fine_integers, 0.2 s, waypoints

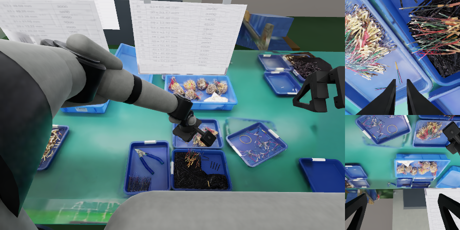R 319 -242 411, 54 4 -84, -3 100 2, 89. L 465 -5 67, 10 -7 -99, -79 60 -12, 13. Base. Camera 62 58 644, 68 0 -74, 1 -100 1
31924,-24195,41061,-285,25717,407,8946,46454,-492,6746,-13634,27580,-1636,1302,0,0,0

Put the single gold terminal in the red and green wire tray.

31940,-24205,41021,-304,25714,350,8957,41527,-2014,7157,-10145,29181,-1065,1328,-13,3,-2
